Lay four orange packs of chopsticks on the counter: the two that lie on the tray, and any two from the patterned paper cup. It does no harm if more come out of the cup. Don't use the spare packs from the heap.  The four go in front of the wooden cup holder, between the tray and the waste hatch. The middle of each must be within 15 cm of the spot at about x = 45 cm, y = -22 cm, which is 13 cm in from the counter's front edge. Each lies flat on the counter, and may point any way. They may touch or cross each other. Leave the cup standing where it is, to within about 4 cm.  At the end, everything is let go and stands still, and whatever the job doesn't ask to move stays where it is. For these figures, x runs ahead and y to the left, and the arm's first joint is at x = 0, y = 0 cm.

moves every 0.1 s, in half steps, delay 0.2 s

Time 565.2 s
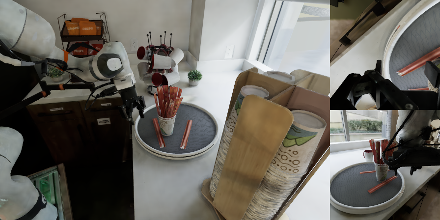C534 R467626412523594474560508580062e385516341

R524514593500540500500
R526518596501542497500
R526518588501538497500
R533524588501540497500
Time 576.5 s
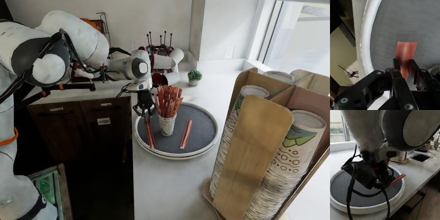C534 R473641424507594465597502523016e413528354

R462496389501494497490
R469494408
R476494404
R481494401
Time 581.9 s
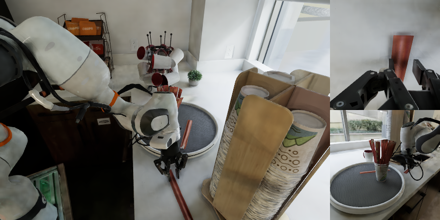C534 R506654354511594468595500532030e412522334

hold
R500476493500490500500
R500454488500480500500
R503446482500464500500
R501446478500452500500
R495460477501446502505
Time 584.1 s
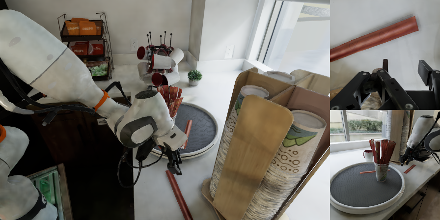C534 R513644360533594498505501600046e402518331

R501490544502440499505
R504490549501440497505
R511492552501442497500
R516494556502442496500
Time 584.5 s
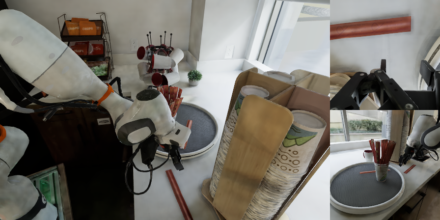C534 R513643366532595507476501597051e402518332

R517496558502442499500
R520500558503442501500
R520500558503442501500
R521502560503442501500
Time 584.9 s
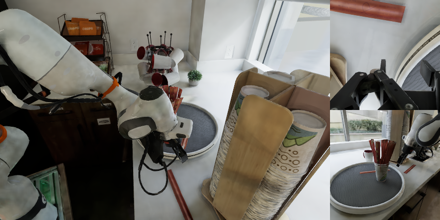C534 R514642374530594516449501586052e404519333

R523502561503440501500
R523502561503440501500
R524504562504442502500
R524504562504446502500
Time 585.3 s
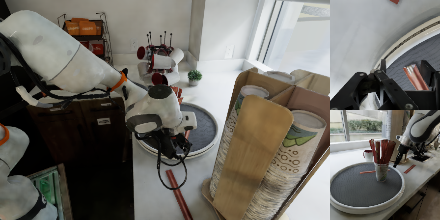C534 R516642384524594523427502568052e409520334

R523504556504452502500
R521504550506458501500
R517502532506470501500
R515500524506476501500
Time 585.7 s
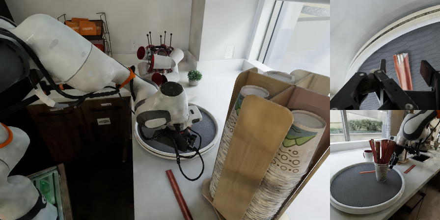C534 R518643392517595527412502548052e414523334

R513500520506478501500
R513498520506478501500
R511498521504480500500
R511498521503480501500e518510503
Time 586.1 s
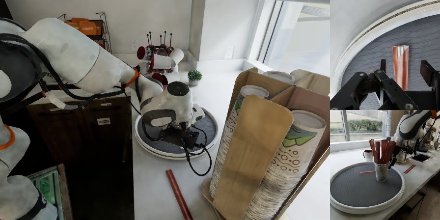C534 R519644396514595530408501539052e418525335

R510498520503480501500
R509498518503482501500
R508496514503486501500
R507496507503490501500
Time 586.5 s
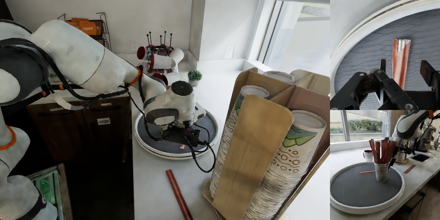C534 R520644399511594531405501532052e420526335

R507496503503494501500
R504496500503494501500
R504496500
R504496500
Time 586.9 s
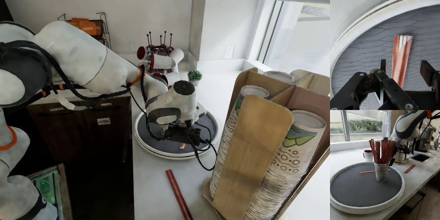C534 R521644400510594531405500530052e421527335

R504496500
R503496501
hold
hold
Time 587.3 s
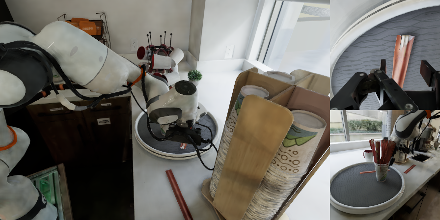C534 R521644399509594532404500527052e421527335

hold
hold
hold
R495524496508500498500
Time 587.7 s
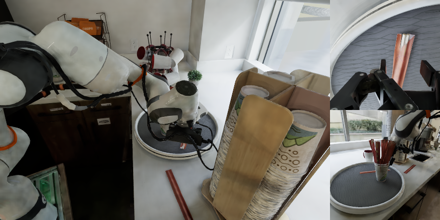C534 R521644400509594533404500527052e422527335

R492548495516500495500
R494548494513500494500
R493538493509500495460
R495518496504500495460
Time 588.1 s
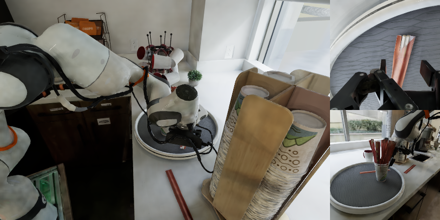C534 R521648399509592538404498527052e423528334

R497502502501500494460
R490504504501500497461
R488506503499500498471
R488508500499502498480
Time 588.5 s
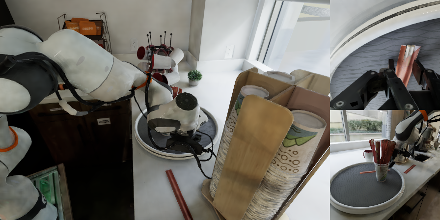C534 R522649399510591540404499526020e424529333

R490494495499502498484
R489480493499502498484
R486448481497502499484
R484414470
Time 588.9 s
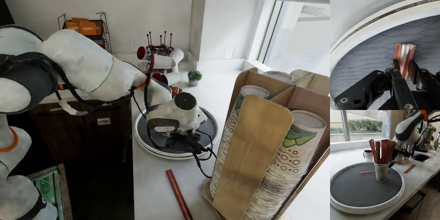C534 R521649399511591540404500526016e423528333

R485418472
R485434476
R485462483
R485482491
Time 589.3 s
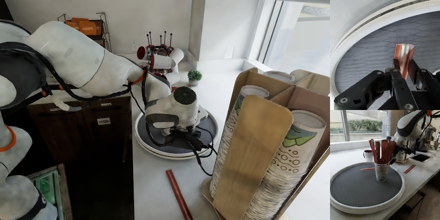C534 R521640397512591540404501527016e419526332

R490490495
R496494498
R502494499
R503496501
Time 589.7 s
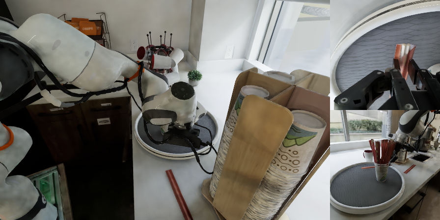C534 R519639396511592539404500527016e416524332

hold
hold
hold
hold
hold
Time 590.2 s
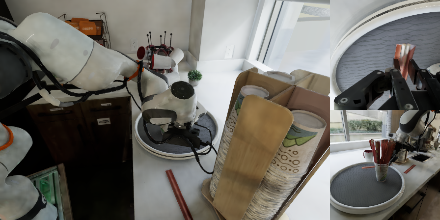C534 R519638396511592539404500527016e416523332

hold
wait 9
R492504472501496502490
R485504446500492500490
R477504420500488500490
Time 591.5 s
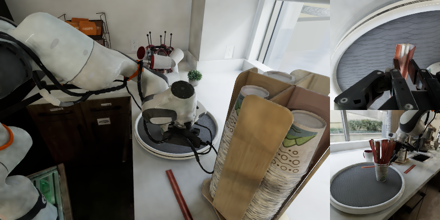C534 R519638395511592539404500527016e415523332

R468504402501484497490
R460504400501484497490
R455504401498482497490
R451504401498480497490
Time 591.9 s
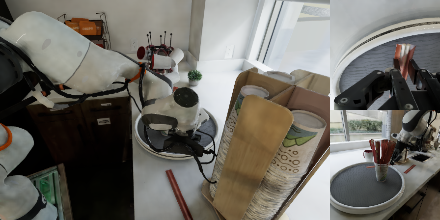C534 R518639384508591540403498523016e413522330

R450502404498480497490
R451502401498480497490
R453502400500478496490
R454504402500478496490
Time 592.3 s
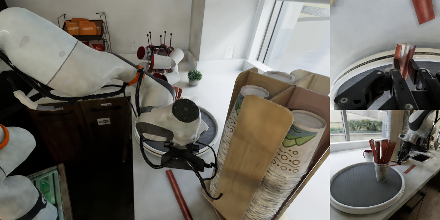C534 R513639370504591541401498515016e409520327

R454504402500476496490
R456504402500474496490
R457504404500474496490
R464504403500472496490
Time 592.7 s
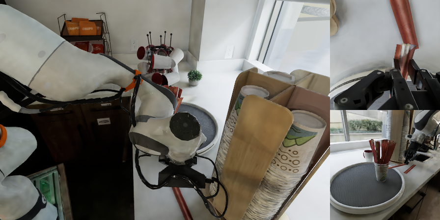C534 R507640356500591541400498505016e406519326

R469506400498468497490
R472508397498466497490
R486516398496464498490
R502520400496462498490
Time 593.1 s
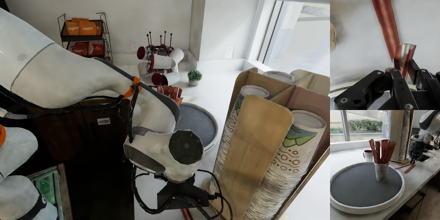C534 R503640342496591542400499492016e405518323

R516526408497462499490
R519528432499470498490
R522540451500478500490
R518548465500482500490
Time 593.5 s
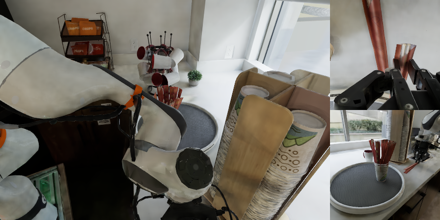C534 R503641330491591540403500478016e407520320

R517550473498484501490
R516544476497486499490
R516540476499488498490
R516536476498490497490
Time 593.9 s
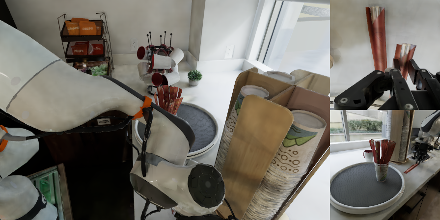C534 R504646327488591540404499473016e412522317

R516534476498490497490
R515534474496490498490
R516532476495490496490
R514530477495492496490
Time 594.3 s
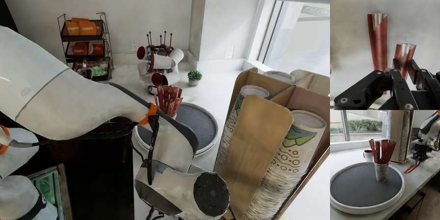C534 R505649326486590541404499471016e415524315

R514530477495492496490
R512526478495492496514
R512522481497492495514
R510520482497494495514
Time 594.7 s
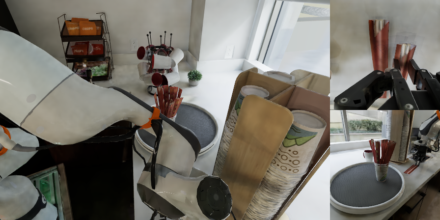C534 R505651325486590540405498470016e416525315

R510518482497494495507
R510518482497494495500
R510518482497494495500
R508516486496494498500
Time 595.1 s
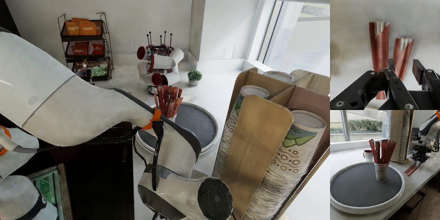C534 R506652325486590540405499469030e417525314

R505512492
R503506498
hold
hold
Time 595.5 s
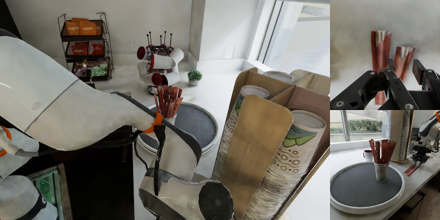C534 R507654323486591539406500467030e418526314

R499496503
R499498503
hold
hold
hold
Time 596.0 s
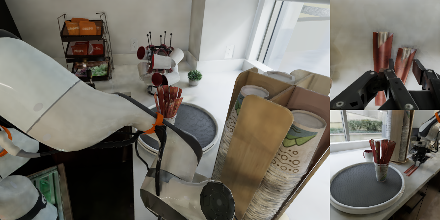C534 R507654323486591539406500466030e419526313

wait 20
R491470512502506499500
R486440523502514496500
R471412553507528493500
R457392583513540490500
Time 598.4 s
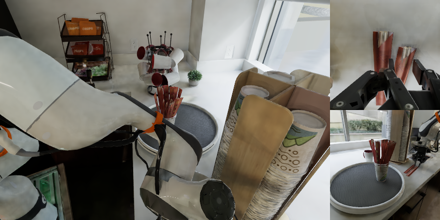C534 R507652323487592538405500469030e416524315

R444390603514548489500
R436398610513552487500
R433410609511554484500
R434420606509556485500
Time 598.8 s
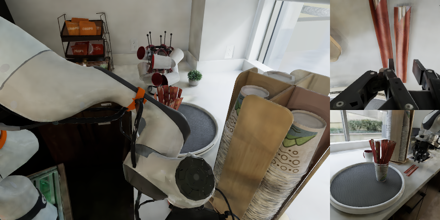C534 R503636336499589546401504489030e401518323

R435426604509556485500
R436428603508558483500
R443436591507552484500
R448442579505548485500
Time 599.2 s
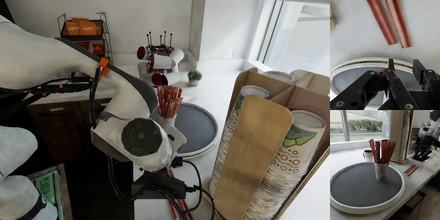C534 R495624354516585550402510515030e379515333

R455450568506544487500
R462452564507542489505
R464454564507542489505
R467456565507540489500e392540515
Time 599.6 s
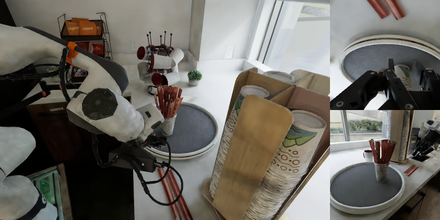C534 R487616367531583547408514536031e359517340

R469456568508540486500e397544512
R470456570509540488500
R470456570509540488500
R472456569507540489500
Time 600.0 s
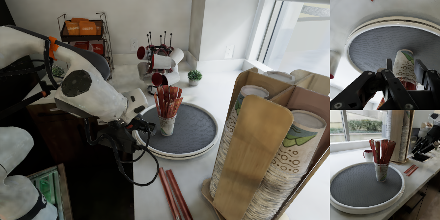C534 R482609378543579544417516553035e344523342

R475456570507540489500
R476458569509540488500
R479460572509540488500
R483460576509540488500
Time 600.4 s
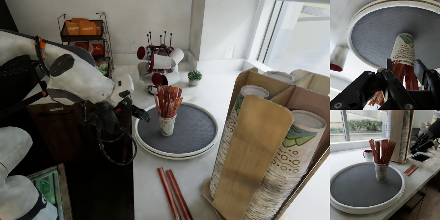C534 R478602390553576537429517568035e332530344

R486460577509538488500
R495458580509538488500
R504458580507540489500
R512462573505540490500
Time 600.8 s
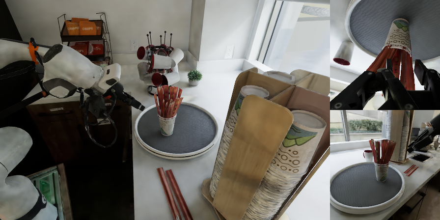C534 R472596402563571531443515581035e323540349

R519466577504540491500
R525474579505540492500e499576602
R528478577503538493500e508572601
R528490553500528496500
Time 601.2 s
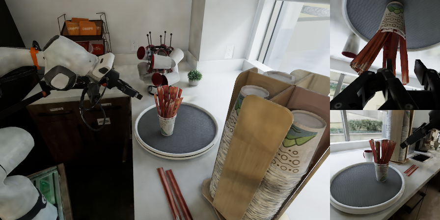C534 R472590414572566522460513591035e318551358

R534498545501524497500
R539504537501520497500
R542506538501518497500
R539508537499516498500
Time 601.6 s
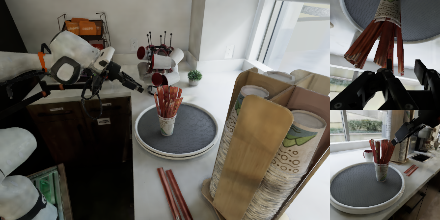C534 R474588421576563514472512595035e318558367

R537508534498514501500
R532508529498512501500
R529508529498512501500
R528508527498510501500
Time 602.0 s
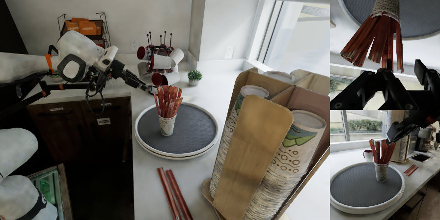C534 R477588425578562510479511597035e320561373

R527510525498510501500
R526510524498508501500
R523510519498506501500
R521510515
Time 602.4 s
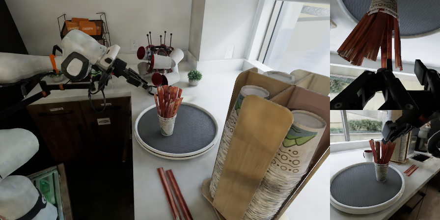C534 R479587427578562507483510598035e321563376

R517512513
R516512511
R516512511
R516512511
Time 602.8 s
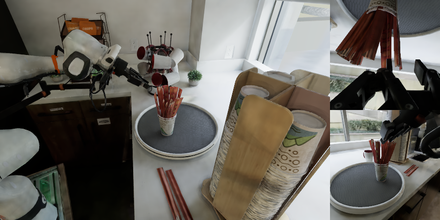C534 R479587427579561507484510598035e322564377

R515510509
R511506507
R505502504
hold
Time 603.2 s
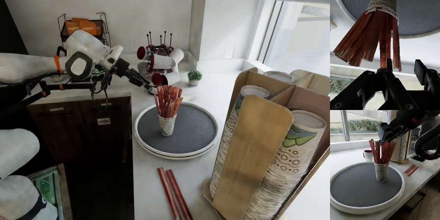C534 R481589428578562505485511598035e323564379

R496500500
R496500500
R494500499
R494500499
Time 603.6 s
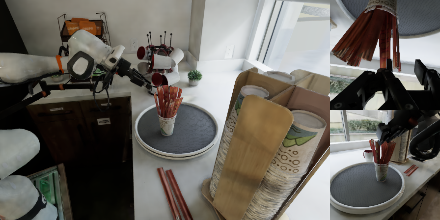C534 R482589429578562505485511598035e324565380

R494500499
R494500499
R494500499
R496500498
R498500497
R500500496
R500500496
R500500496
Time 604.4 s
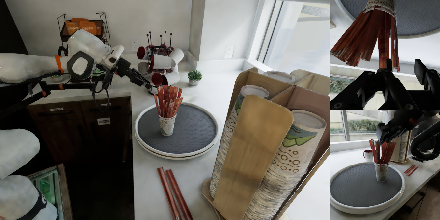C534 R481589429578562505484511598035e324565379

hold
hold
hold
hold
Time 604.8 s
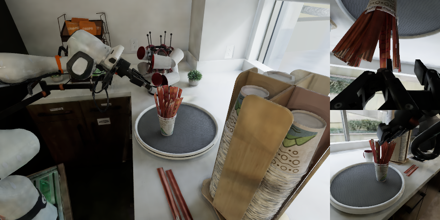C534 R481589429578562505485511598035e324564379

hold
R518514498
R537526496
R555540497
R571548501
R568542507
R559532513
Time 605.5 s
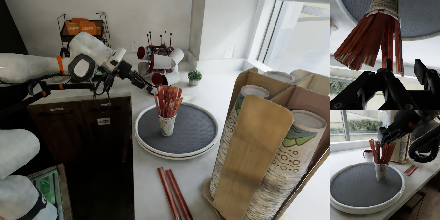C534 R485593427578563503486512598035e326563381

R543518520503494498500
R531510523503494498500
R524504523503494498500
R521502522503494498500
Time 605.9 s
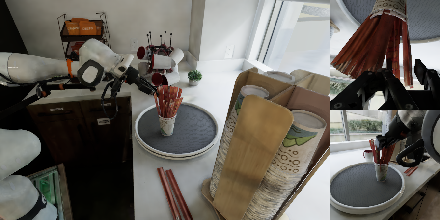C534 R490597426578563502487512598035e331562384

R520502521503494498500
R520502518503494498500
R520502518503494498465
R519502516502494496465
